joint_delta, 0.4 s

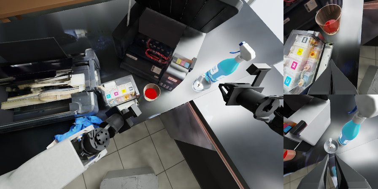R joints -77 -69 75 95 -111 -42 -37, 728 -412 161, 70 -1 -72, -2 -100 0, 18. L joints 80 37 -94 -97 73 42 -8, 671 -30 33, 50 -45 -74, -82 -53 -23, 0. Torso joints -434. Base. Camera 598 -46 535, 28 -10 -96, -7 -99 8

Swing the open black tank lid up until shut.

R500500500500500500500501 L518493503537486499532501 B500500500
